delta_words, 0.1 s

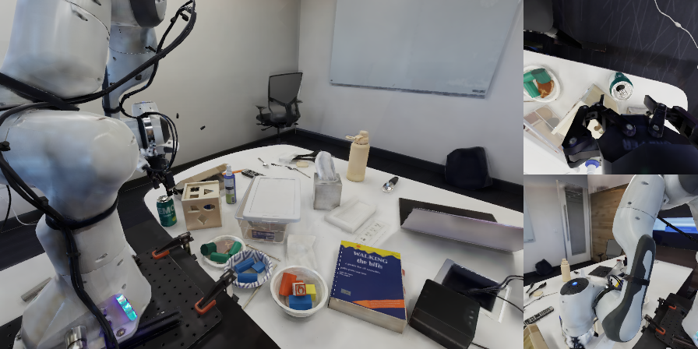R -396 498 856, -1 100 0, -78 0 63, 88. Camera 646, -1 45 89, 100 2 0

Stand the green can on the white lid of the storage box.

R down 2 cw 1
